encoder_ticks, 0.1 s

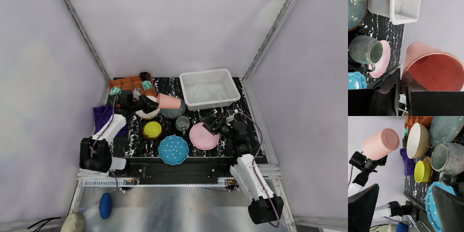R joints 9 31 19 2 -32 67, 220 -153 227, 75 65 -14, 10 -32 -94, 84. L joints -10 78 51 -1 43 -69, 330 108 239, 53 -78 -34, 17 -29 94, 5. Camera -178 15 971, 51 0 -86, 0 -100 0
2147,2401,2267,2069,1682,2811,84,1937,2931,2629,2037,2538,1258,5

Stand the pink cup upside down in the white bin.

2349,2559,2228,2396,1873,3032,84,1869,2959,2371,2461,2533,1004,0
